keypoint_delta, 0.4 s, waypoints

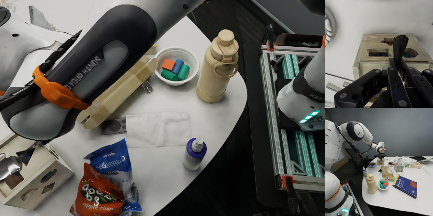R -300 580 211, -16 97 -17, 72 0 -69, 11. Camera 727, 0 89 46, 100 0 0

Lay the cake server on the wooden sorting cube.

R502499501509500494493500509
